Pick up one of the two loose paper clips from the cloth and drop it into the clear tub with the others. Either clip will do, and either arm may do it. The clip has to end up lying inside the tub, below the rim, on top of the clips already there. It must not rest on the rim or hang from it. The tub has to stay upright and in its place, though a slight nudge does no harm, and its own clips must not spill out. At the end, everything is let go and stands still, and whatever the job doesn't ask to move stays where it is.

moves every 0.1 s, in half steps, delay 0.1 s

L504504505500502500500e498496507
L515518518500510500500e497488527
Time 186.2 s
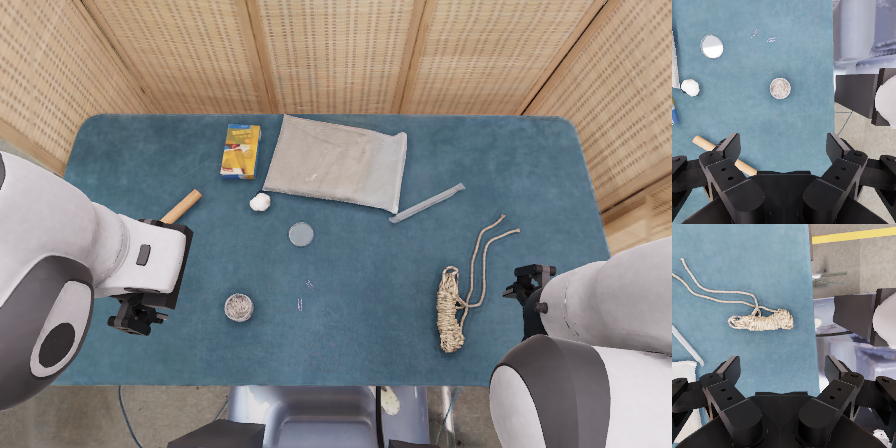C569 R563642263499600501487501401085e550559144 L439642280500600501489501401085e425558161

L534538538500518500500e499476558
L553560555500526500500e500468590
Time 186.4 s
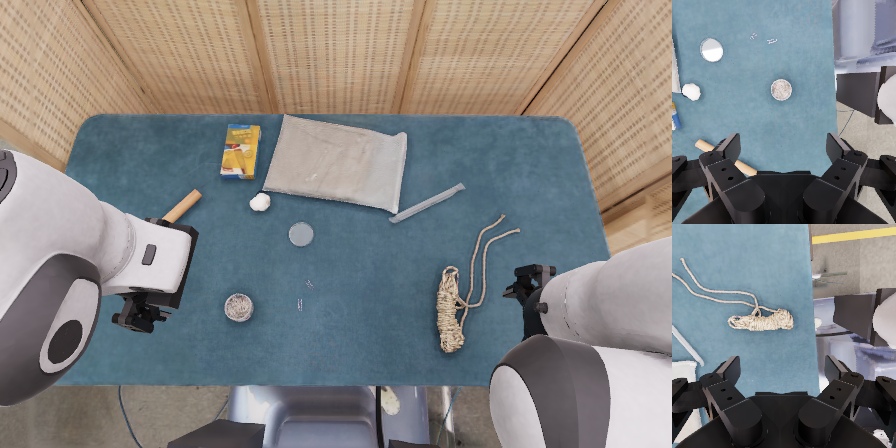C569 R563642263499600501487501401085e550559144 L442646283500600501482501402085e425556166

L567578562500534500500e506466611
L579592562500538500500e515472625
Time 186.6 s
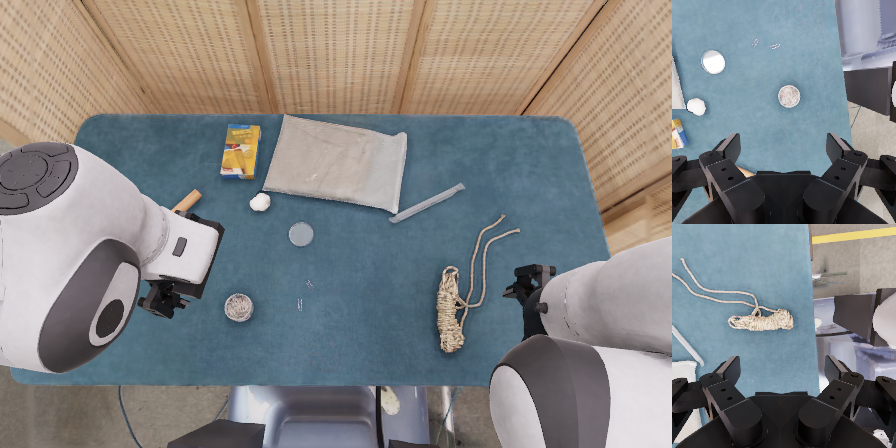C569 R563642263499600501487501401085e550559144 L449653289500600501470501405085e425553177

L588608556498540501500e528482635
L597620547500542500500e539492641
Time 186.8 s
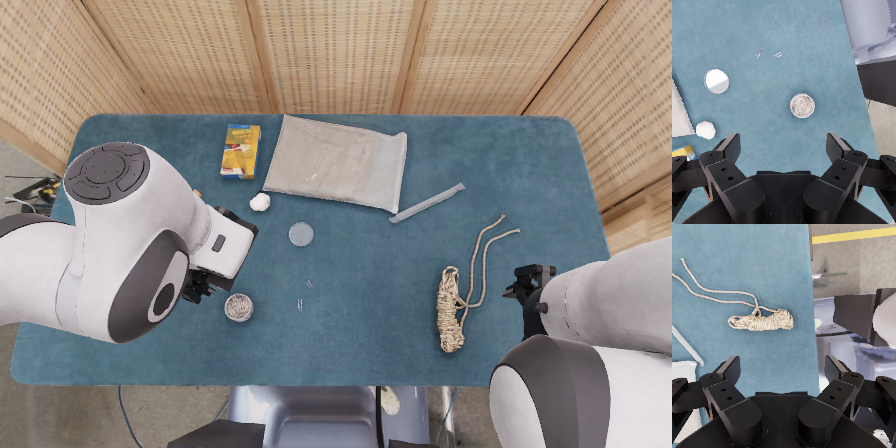C569 R563642263499600501487501401085e550559144 L458664294500600500456500410085e428551190

L598626533500544500500e549506635
L593628518500542500500e556518624
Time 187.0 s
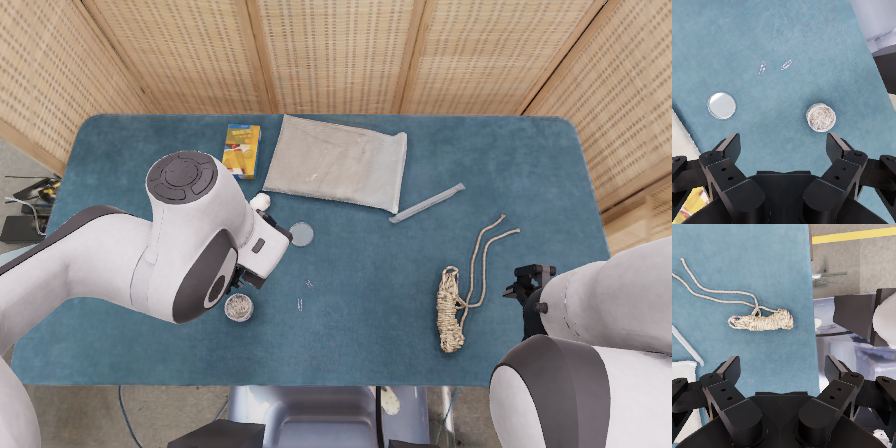C569 R563642263499600501487501401085e550559144 L468678297500600500441500419085e433551204

L582624507500538500500e560528612
L574612498500534500500e558534596
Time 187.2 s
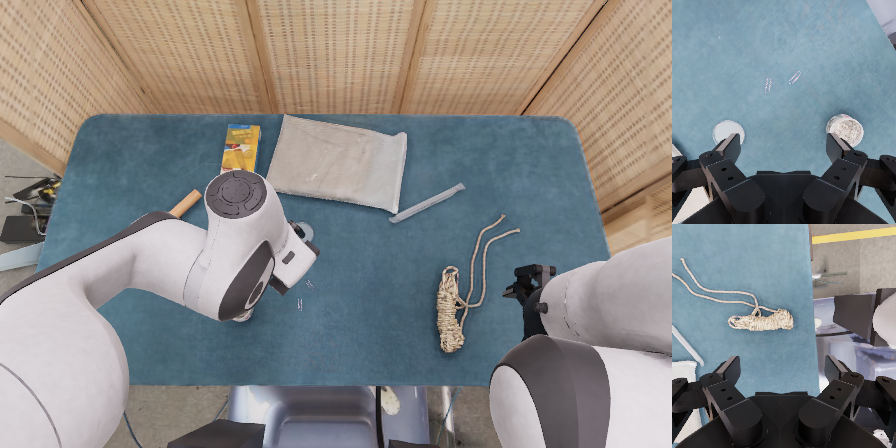C569 R563642263499600501487501401085e550559144 L477691298500600499430499428085e439554216

L558596489500530500500e553532572
L541570491502522499500e543528550
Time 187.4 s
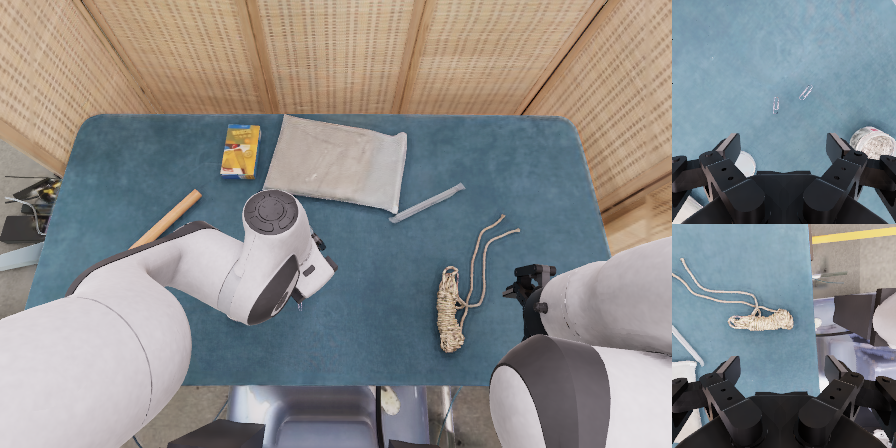C569 R563642263499600501487501401085e550559144 L484702296499600499422499437085e444557224

L522540496502512499500e523518528
L506512500e508506510
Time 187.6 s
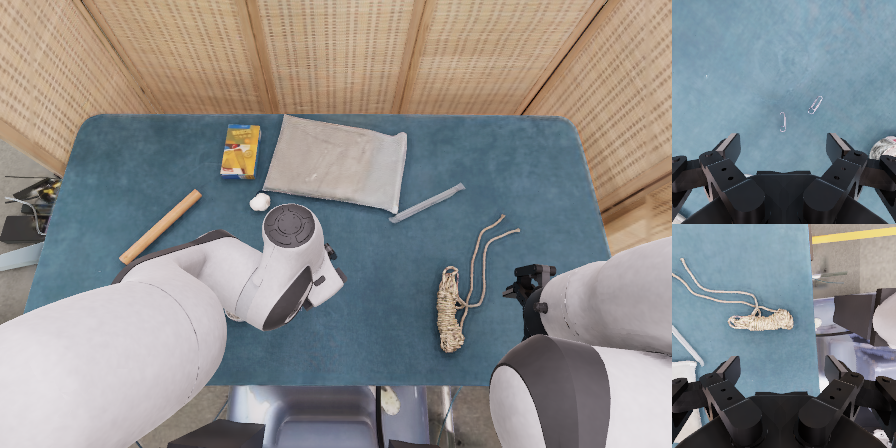C569 R563642263499600501487501401085e550559144 L486707295500600500419500441085e447559227

hold
hold
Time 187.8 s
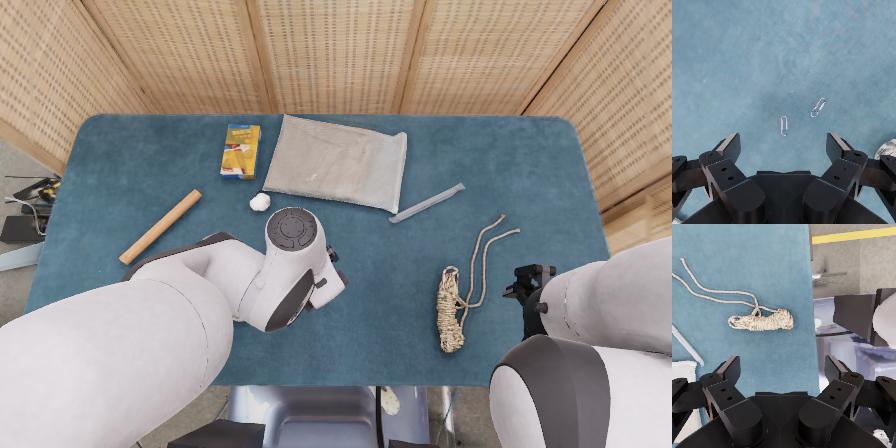C569 R563642263499600501487501401085e550559144 L486707295500600500419500441085e448560228

hold
hold
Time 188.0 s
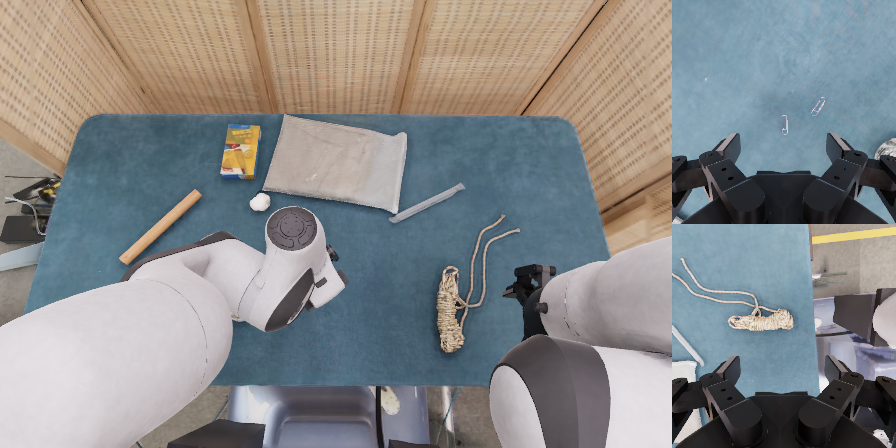C569 R563642263499600501487501401085e550559144 L486707295500600500419500441085e448560228

L499516498500498500460
L499534496500498500460
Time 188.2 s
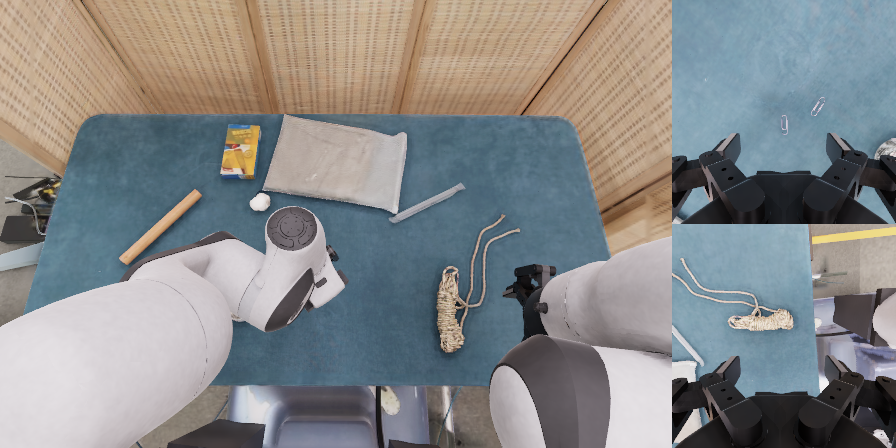C569 R563642263499600501487501401085e550559144 L486707295500600500419499441082e448560228

L499546498500498500460
L502546499500498500460
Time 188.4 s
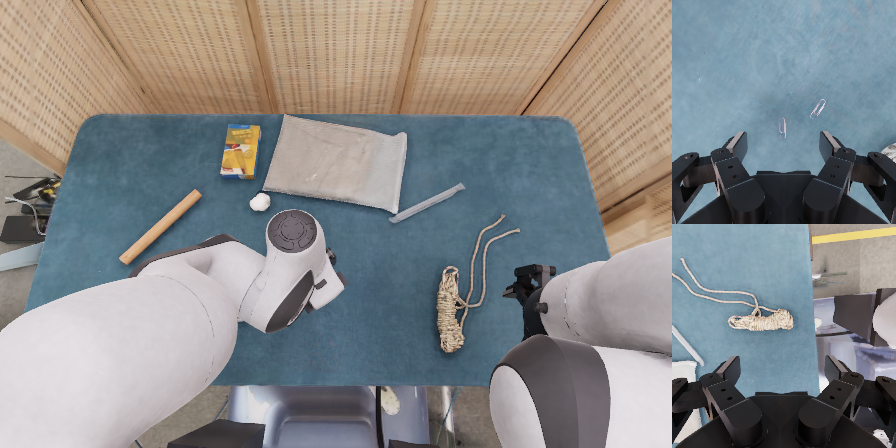C569 R563642263499600501487501401085e550559144 L486712294499600499420499441063e449562231

L503528503502500499461
L503516503502500499471
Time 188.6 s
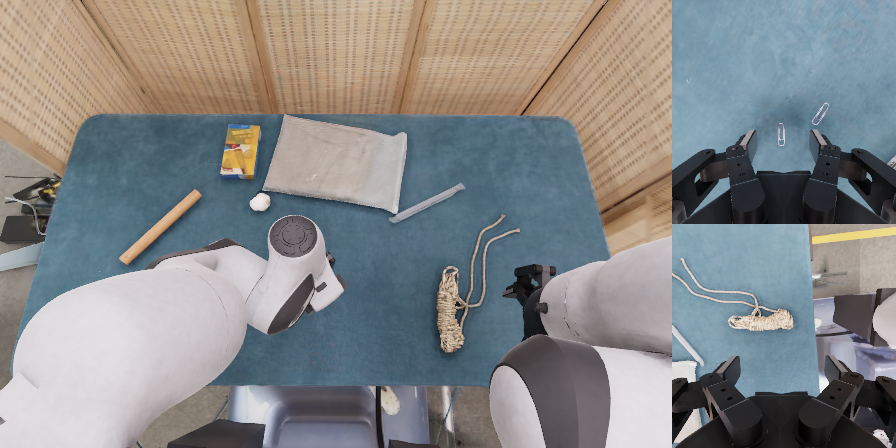C569 R563642263499600501487501401085e550559144 L486716294499600499420499440044e451563233

L501508502502500499480
L500506500500500500490
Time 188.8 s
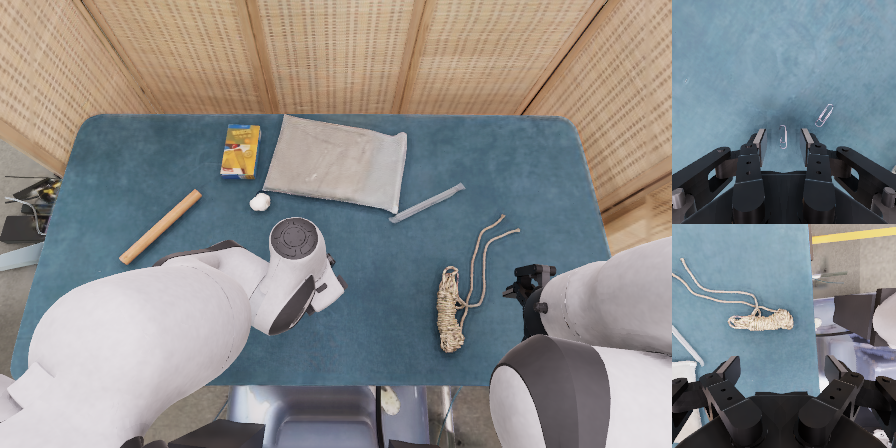C569 R563642263499600501487501401085e550559144 L486716295500600500420499440026e451564234

L501506502
L503506501
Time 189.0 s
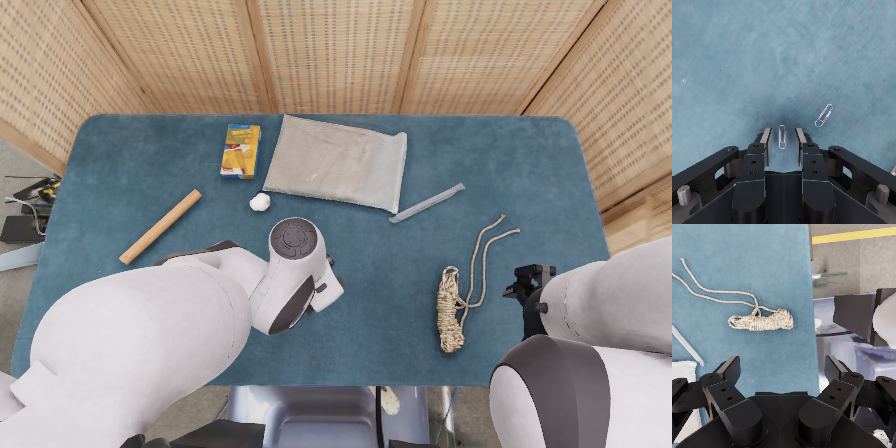C569 R563642263499600501487501401085e550559144 L486717294499600500420499441024e451564234

L503506501
L503508501
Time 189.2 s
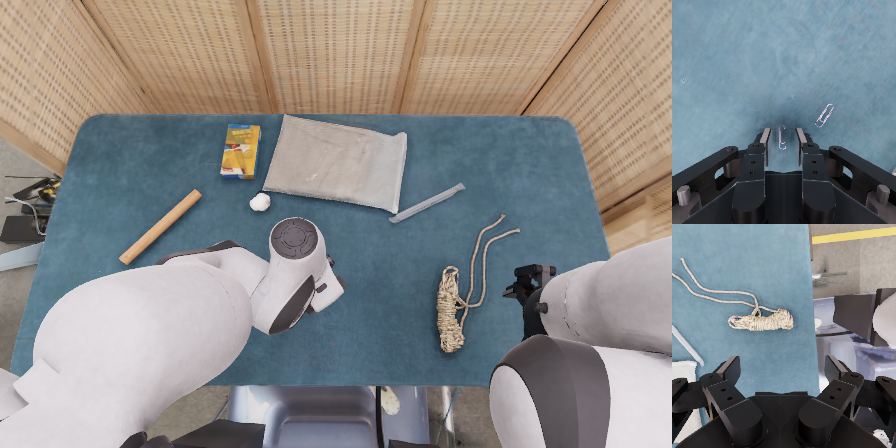C569 R563642263499600501487501401085e550559144 L486717295499600499420499441025e452564235

L503506501500500500476
L503506501500500500476
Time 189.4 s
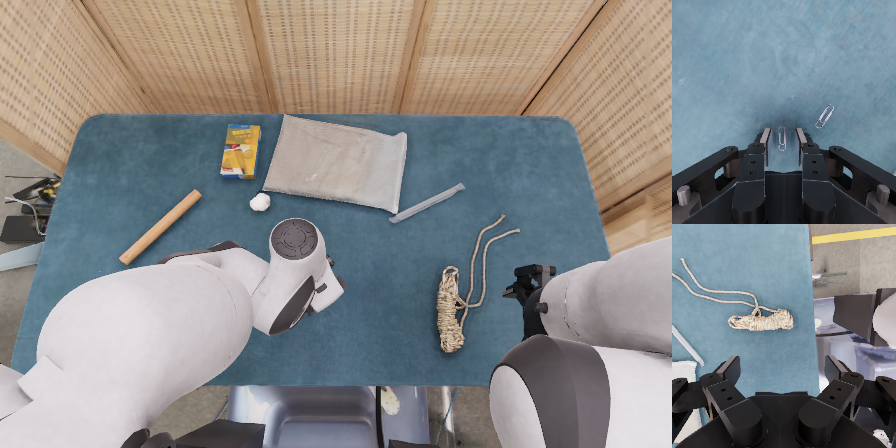C569 R563642263499600501487501401085e550559144 L486718295499600499420499441021e452565235

L501504502500500500479
L500504500500500500488
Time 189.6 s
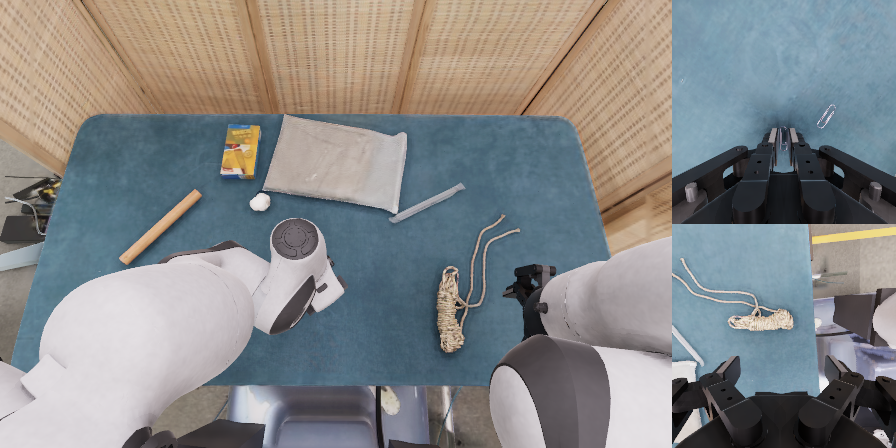C569 R563642263499600501487501401085e550559144 L486718295500600500420499441007e452565235

L499488498500500500493
L499472498500500500493
